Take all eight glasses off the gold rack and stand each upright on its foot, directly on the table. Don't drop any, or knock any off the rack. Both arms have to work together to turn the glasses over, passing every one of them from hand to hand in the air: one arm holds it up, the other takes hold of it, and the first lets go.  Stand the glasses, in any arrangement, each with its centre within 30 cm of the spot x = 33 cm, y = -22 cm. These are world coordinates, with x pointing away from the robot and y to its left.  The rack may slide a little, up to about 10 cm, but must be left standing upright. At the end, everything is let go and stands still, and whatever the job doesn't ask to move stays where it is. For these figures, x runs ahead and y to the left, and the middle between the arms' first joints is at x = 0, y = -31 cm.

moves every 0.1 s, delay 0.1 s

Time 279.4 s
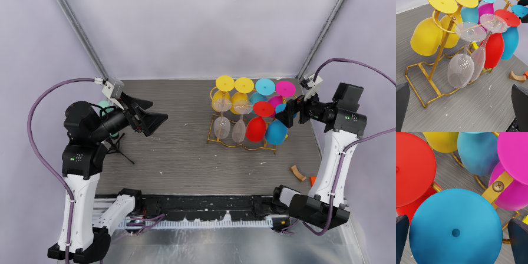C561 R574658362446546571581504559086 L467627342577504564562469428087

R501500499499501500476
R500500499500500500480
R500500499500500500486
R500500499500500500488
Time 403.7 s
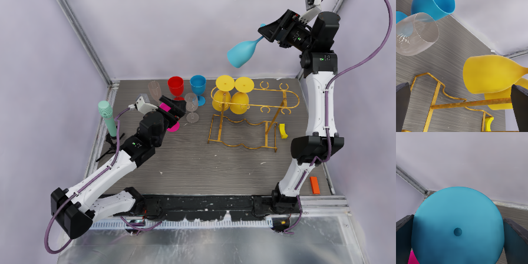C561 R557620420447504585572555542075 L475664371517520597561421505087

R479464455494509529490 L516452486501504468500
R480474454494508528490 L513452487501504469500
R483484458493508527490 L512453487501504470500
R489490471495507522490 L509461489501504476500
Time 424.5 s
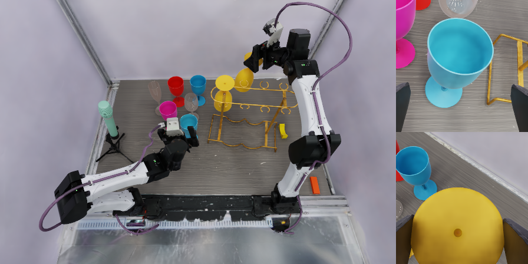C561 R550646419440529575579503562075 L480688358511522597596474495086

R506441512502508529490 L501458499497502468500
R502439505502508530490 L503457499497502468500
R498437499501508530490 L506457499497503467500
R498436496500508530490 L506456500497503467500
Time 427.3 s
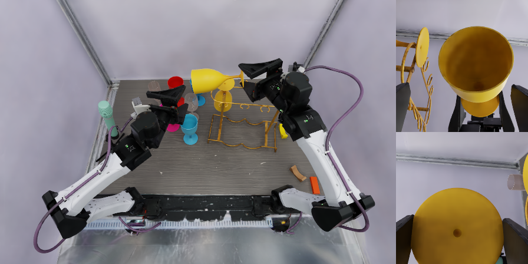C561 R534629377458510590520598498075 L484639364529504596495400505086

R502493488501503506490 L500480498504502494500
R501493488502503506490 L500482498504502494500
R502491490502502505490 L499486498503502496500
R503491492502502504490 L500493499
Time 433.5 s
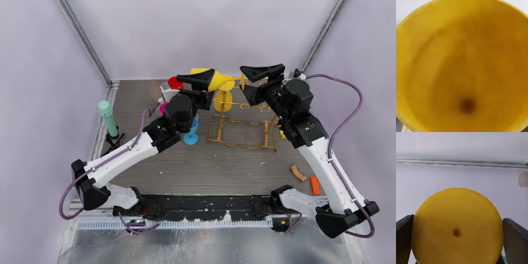C561 R533628373460507591513599498075 L507631373529500596494400502080

L499500500500500500481
L500501500500500500485
L500501500500500500485
L500501500500500500485
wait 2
R500499500500500501514
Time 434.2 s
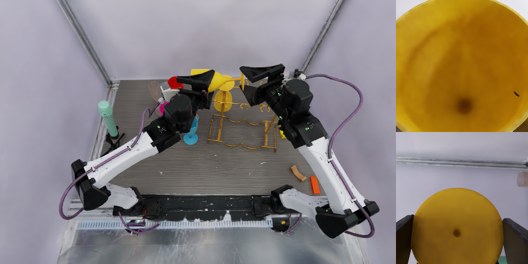C561 R534628373460508591514599498075 L507630373529500596494400502077

R500499500500500501514
R500499500500500501512
hold
hold
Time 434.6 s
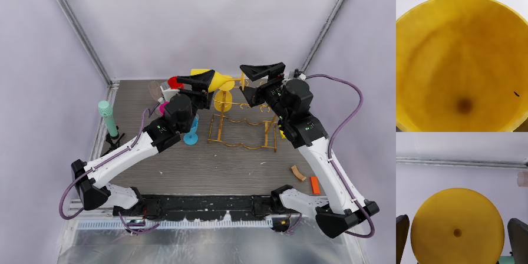C561 R533628373460507591513599498087 L507630373529500596494400502077

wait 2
R503500499 L496501499
R507499498 L492502499500499501490
R513499496501499498500 L482505495499498505490
R519499494501499497500 L472507490498497509490
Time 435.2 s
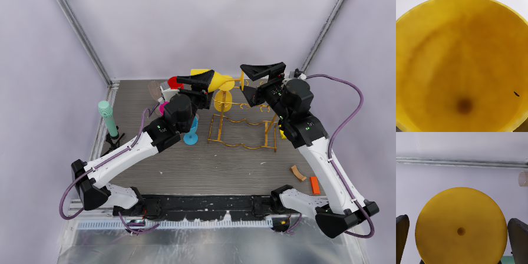C561 R534628373460507591513599498087 L507631373529500596494400502077

R517501494503497493500 L461510484496496515490
R512504494505495489500 L454515480494494519490
R503509495504494487500 L462517483494494518490
R497514499504492483500 L463525484493494521490
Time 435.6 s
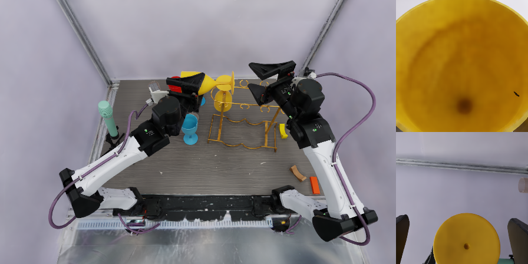C561 R540626373460504591516599503087 L495630368526504596504400503077

R494516502506492480500 L463533486492492524490
R495516504505493482500 L468534488492493523490
R494516506506493480500 L463534487492492524490
R494515507508492479500 L460533485492492525490
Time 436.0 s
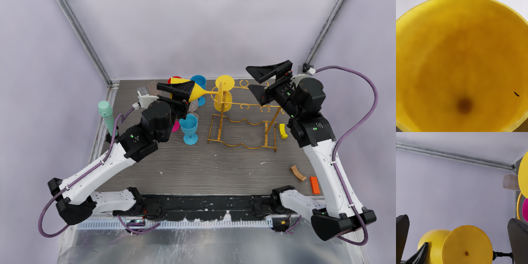C561 R539629373454506589529595509087 L487635364520512597521402508077

R495512507508493481500 L464531487492492522490
R496511507509493480500 L461534486492491524490
R495511507510492479500 L460537486492491525490
R496509506509493481500 L465536488493492523490
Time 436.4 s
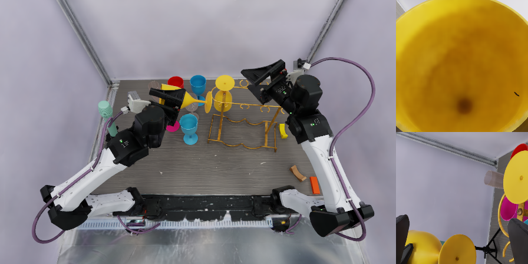C561 R537631374450507586541590516087 L478640361513519597535407513077

R496511507509493480500 L463538488493492524490
R496512507510492479500 L462538488493491525490
R497511506508494481500 L467534490493492523490
R496513507509493480500 L466537491493491524490
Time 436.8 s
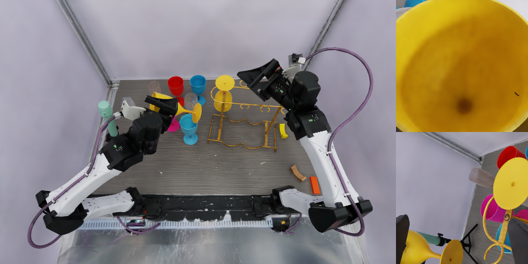C561 R536633376445509583555579528087 L469649357503526596552417521077

R496514507509493478500 L465540492493491526490
R496514506507493481500 L469537493494492523490
R495516506507492479500 L468538495494491524490
R495519506507492478500 L467538497494490525490
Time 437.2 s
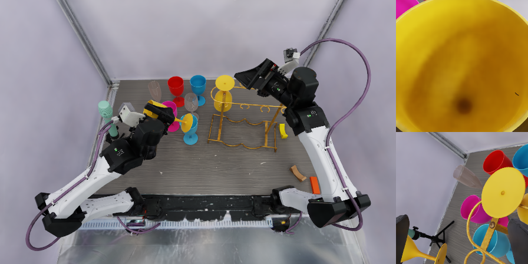C561 R535633378442509581563568537087 L463657356495531595563427527077

R495518504505493481500 L471533498495491522490
R495520504506493480500 L470537500495490524490
R494521504506492478500 L470538502495490525490
R493518503505492481500 L473533503496490522490
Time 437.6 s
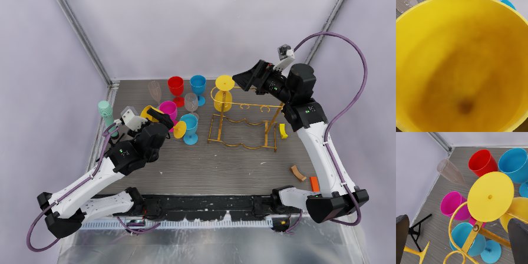C561 R534635380440512579571555545087 L457667356484533593574441534077

R493519504505492480500 L474533507496490522490
R493521504505492479500 L476532511497490523490
R494520502505492481500 L478529511498491521490
R494520502505492480500 L478531514497491522490
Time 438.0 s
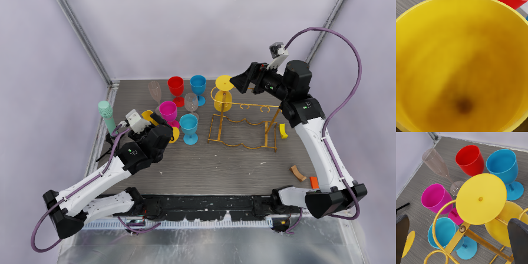C561 R533637381438516577575539553087 L452679358472535590581458541077

R495521503505492479500 L478529517498491521490
R494519503505492480500 L478526518498491520490
R494520503505492480500 L476529521497492521490
R495521503505492480500 L476526523497492520490
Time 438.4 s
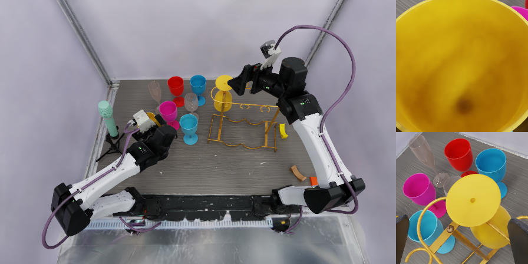C561 R531639383436520574576521561087 L446691363461533586585477548077

R495521503505493480500 L476525525498492519490
R495520503505493480500 L477526525498493518490
R496520503504493480500 L479526524498494516490
R498519503503494482500 L481522521499495513490
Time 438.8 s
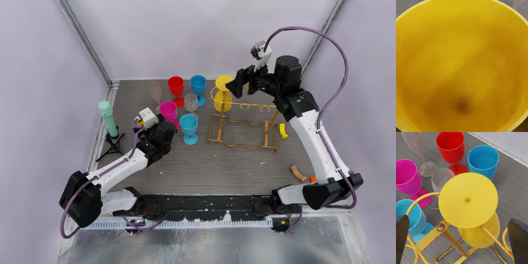C561 R529641384434524571574507567087 L441700370452531582585492553077

R500518503502496485500 L485520517500496509490
R500518502501497488500 L489518512501498506490
R500516501500498490500 L492516509502499503490
R499514501499498491500 L494515507
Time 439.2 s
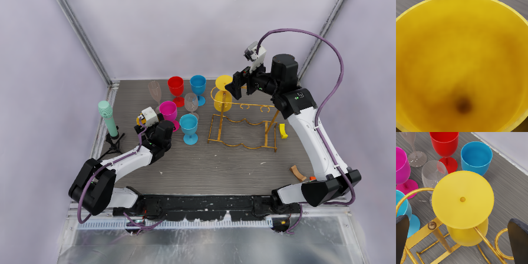C561 R529643385434528570572496570087 L436707375447528580583500555077

R500514500498499493500 L496510504
R500513500498499494500 L497509503
R501514499497500495500 L497509501
R500513499497500496500 L496512500
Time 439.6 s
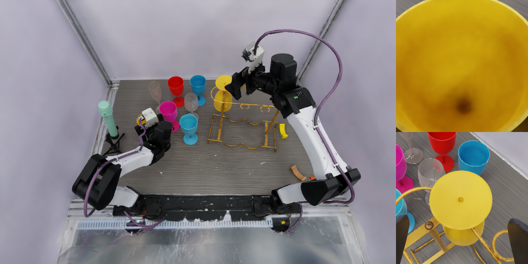C561 R528643385434529569571493570087 L436710378448526581584499555077

R500512499497500496500 L496515499498498502490
R500510500498500497500 L496514499498498502490
R500508500 L496513498498498502490
R500504500 L496511497
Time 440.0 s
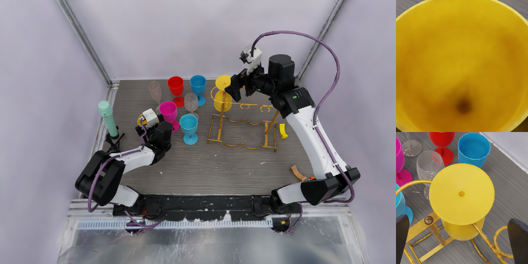C561 R529646385435532569570492571087 L436712378447526581584499555077

R500502500 L496509496
L496507496
L496506496
L496506496
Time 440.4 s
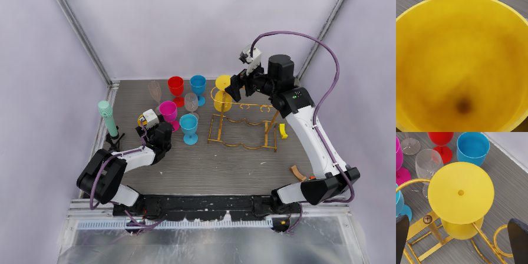C561 R529646385435533569570491570087 L436713379447526581584499555077

L496507495498499502490
L496506496498499502490
L496504497
L498501499
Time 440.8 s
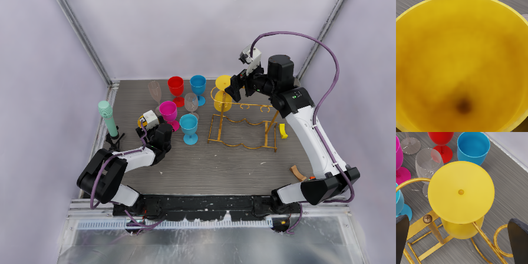C561 R529647385435533569570491570087 L435715378447527580584501555077

L498499499
hold
hold
hold
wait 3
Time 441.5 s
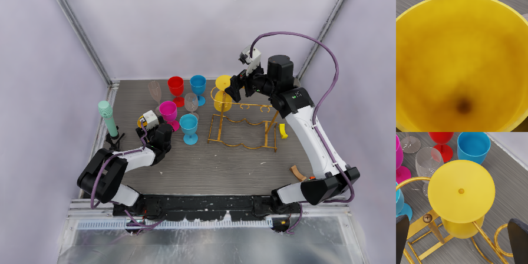C561 R529647385435533569570491570087 L435715378446527580583501555077

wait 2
R498500504 L500501500
R497501508502501500500 L500502500
R492507515502501499500 L500503500
R487513521502501498500 L500504500
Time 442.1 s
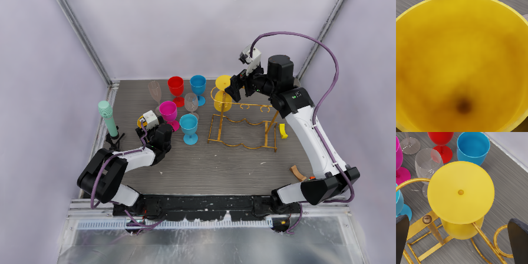C561 R528646385435532569571491570087 L435715378446527580583501556077

R483519523 L500503501
R483519521500500497500 L501503501
R487515517 L501502501
R490508514 L501502501501500500514
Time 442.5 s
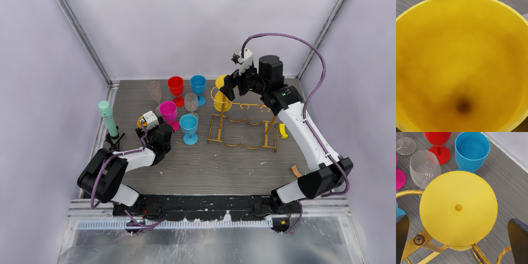C561 R524652391436535569571490570087 L434716377446527580583501556077

R491504511 L501502501501500500511
R492504510 L501502501500500500510
R492507509
R493508508
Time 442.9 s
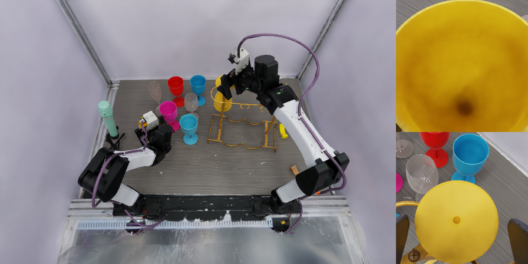C561 R522654393437534570571489570087 L434716378446526580583501556086

R493509507499499499500
R493509506
R493507505
R494504503
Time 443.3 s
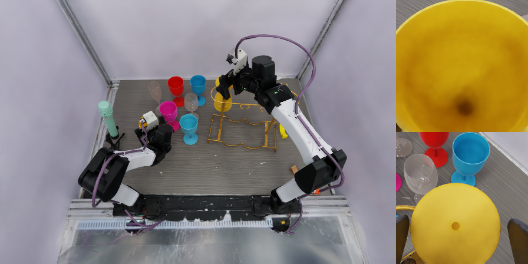C561 R521656395437535569571490570087 L434716378446526580583501556086

R495502502
R496502502
R496502502
R496503502
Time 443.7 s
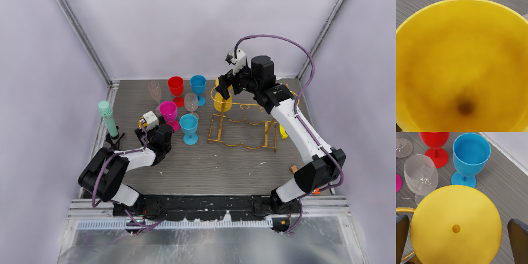C561 R521656395436534569571490570087 L434716378446526580583501556086

R497503502
R498502501
hold
hold
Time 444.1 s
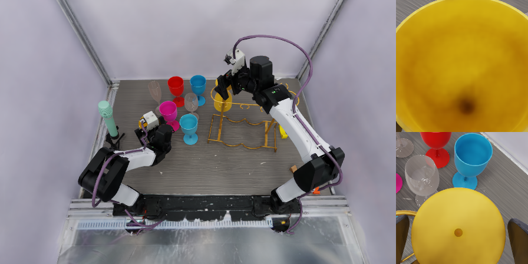C561 R520657395436535569570490571087 L434716377446526580583502556086

L501499501
L501499501
L501499501
L501499501
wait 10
R501500501500500500495
R503500502500501500495
R503500501500501500476
R502499501500501500479
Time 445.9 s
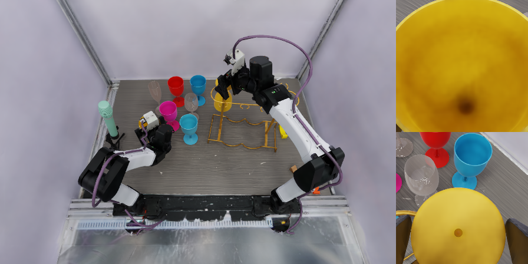C561 R520657395436535569570489570080 L434716377446527580583502556086

R502500501500501500485
R502500501500501500487
R502500501500501500487
R502500501500501500487
R502499500499500499490 L502500498
R503498500 L504501496
R502493501 L510503488
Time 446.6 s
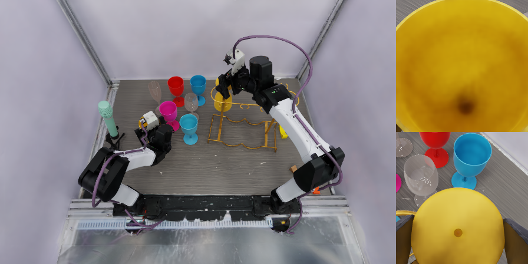C561 R520657395436535569570489570075 L434716377446527580583501556086

R502489501 L513504481
R501487506 L516497473
R502486510 L512490467499497502500
R503490515 L506473469500495502500
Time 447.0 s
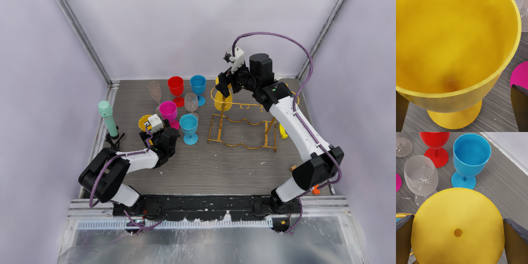C561 R520655397437536569570489570075 L442717373450528582585500552086

R505493519 L501461472501494502500
R505495515 L494466477500494503500
R503493519500498502490 L492468477498496502500
R502489523500498503490 L493470477497497501500
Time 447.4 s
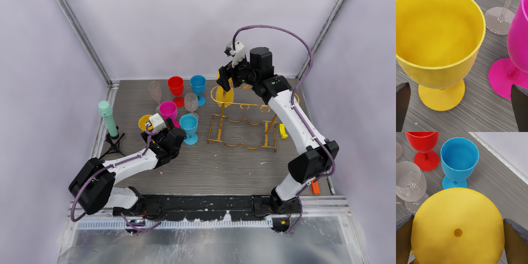C561 R522655402439537570572489569075 L447705369451527583585492553086

R501486522500498504490 L494474480498498501500
R501483528500500507490 L498473482500500496500
R500481529498501510490 L498478481501501493500
R499478529498501512490 L498481483500501493500
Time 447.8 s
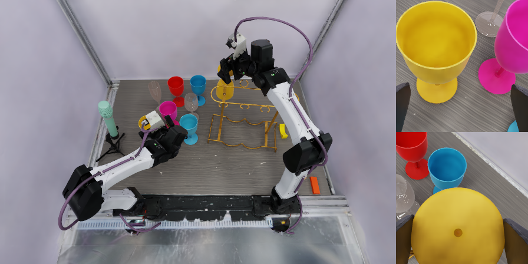C561 R523653411439535571573490568075 L449696366453529583584486552086

R498474530496503517490 L505477485502504487500
R498472528494505522490 L510475487502505484500
R496468520492506526490 L514473488503507481500
R496467513492507528490 L517470489504507479500
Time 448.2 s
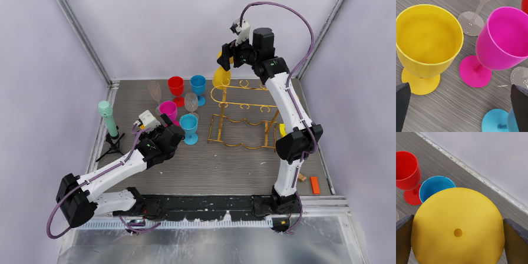C561 R523646423439528574577501563075 L452687363461531587582470548086

R496466503491507529490 L518471491504508478500
R495462497492507530490 L518472491503508478500
R497458493493508531490 L519472493503508478500
R499456489494508531490 L521471494504509478500
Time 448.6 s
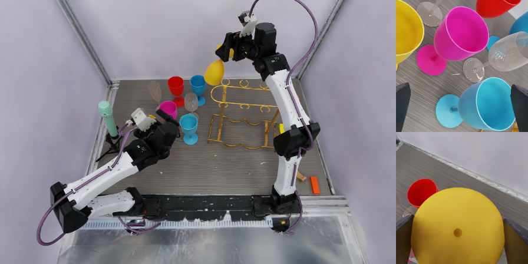C561 R521641425439521576579525556075 L458676362475532591575447539086

R502454482494509531490 L522472495504509477500
R505451474494509531490 L523471495505509477500
R509446465495510531490 L524467497506509475500
R512443461496510531490 L525464498507509474500
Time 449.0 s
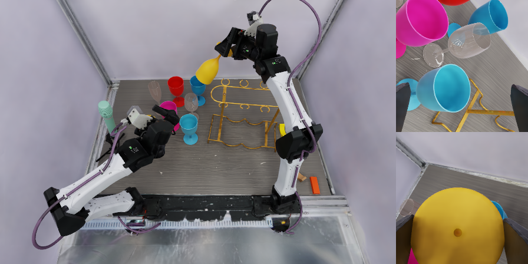C561 R522637422443516581574552542075 L465667361491532594562427530086

R515447457495510531490 L524463499507509473500
R518453457495510531490 L523463499507509473500
R519463455493509531490 L523462500508510473500
R520470454492509530490 L523461500508510472500
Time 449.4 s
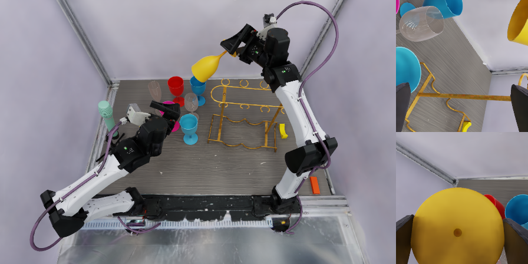C561 R525629411448510585565570531075 L471658361504527596546414522086

R520475453492508530490 L521460501508509472500
R520478453492509530490 L518459502508509472500
R516480465495507523490 L513466502507507479500
R514483465495507522490 L512467502507506479500
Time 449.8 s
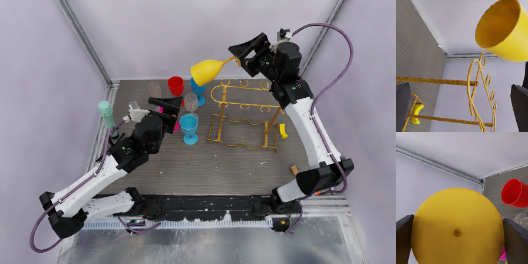C561 R530627398453509588549586518075 L477650361517519597525404514086

R511488464494506522490 L512466501507507479500
R508498467493505520490 L510470501507506482500
R506497466494504519490 L509473502506505484500
R501495468495503517490 L508477502505505486500
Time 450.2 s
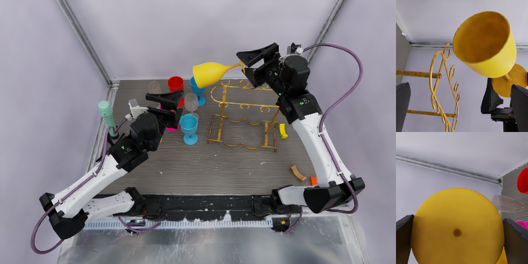C561 R534626388458507590535593509075 L480642362524510596508401508086

R499498471495503515490 L507481503504504488500
R499498475496503513490 L506484503504504490500
R500499480496503512490 L505486502504503491500
R501500487497502509490 L503488501503503494500
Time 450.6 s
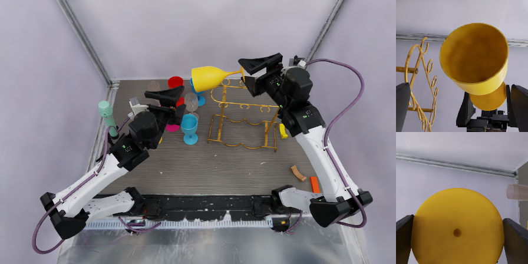C561 R534627380459506591524597504075 L482638363528505596498400505086

R501500489497502508490 L502491501502502495500
R500501490497501507490 L502494502502502496500
R499501488497501506490 L502494502502502496500
R499500487497501506490 L502493502502502497500
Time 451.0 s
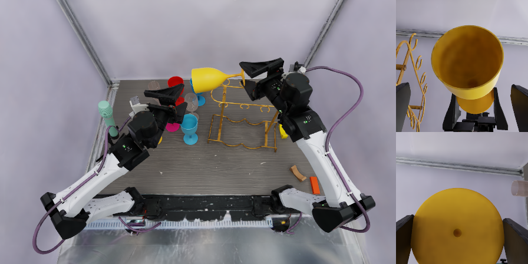C561 R534628378460507592519598501075 L483636363530502596493400504086

R499500486498501506490 L502494502502502497500
R499501488498501506490 L502495501502501497500
R500501491498501505490 L502495501502501498500
R501499495498501504490 L501496501
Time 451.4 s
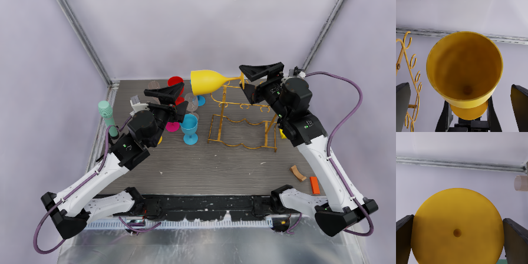C561 R533628374461507592516599499075 L483635363530500595490401503086

R501498497499500503490 L501498501
R500499497
R500498496
R500499496
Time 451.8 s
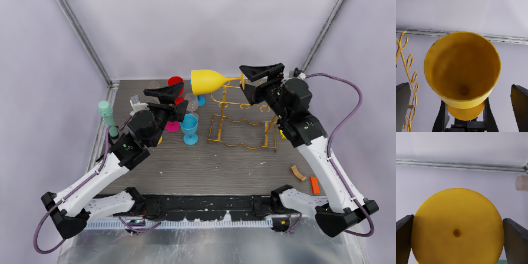C561 R534628374461507592515599499075 L483634363530499595489401503086

R500499497
R499500498
L500502500
R498502500 L500503500
